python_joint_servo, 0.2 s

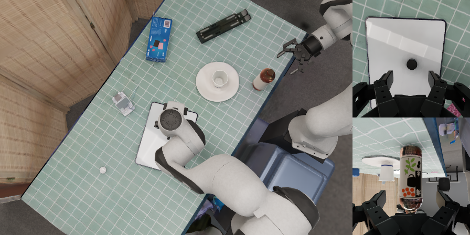R joints -50 17 -18 -143 45 91 -34, 242 -416 122, 37 87 -33, -92 40 0, 85. L joints -23 9 5 -135 -4 145 10, 494 88 123, 2 -3 -100, -94 -35 -1, 60. Camera 388 215 1371, 10 -14 -99, -84 -55 0
right.servo_j([-0.878, 0.297, -0.310, -2.496, 0.784, 1.586, -0.586])
right.gripper.move(0.085)
left.servo_j([-0.398, 0.160, 0.092, -2.350, -0.065, 2.536, 0.170])
left.gripper.move(0.060)

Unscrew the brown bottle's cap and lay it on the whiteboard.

left.servo_j([-0.407, 0.147, 0.103, -2.357, -0.027, 2.504, 0.126])
